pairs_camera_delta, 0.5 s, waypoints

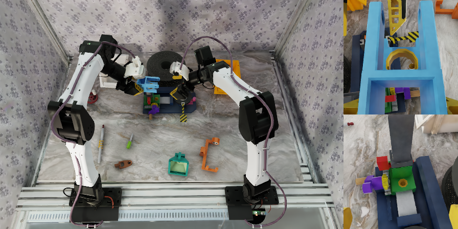R 10 -124 970, -79 20 58, 14 -87 48, 80. L -118 -113 886, 72 37 58, -10 89 -44, 40. Camera 947, -1 -49 -87

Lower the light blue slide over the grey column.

R: rotation rx=-0.1 ry=-0.1 rz=+0.0 | L: position x=-2 y=-46 z=+26 rotation rx=-3.0 ry=-3.2 rz=-4.7 grip=-13
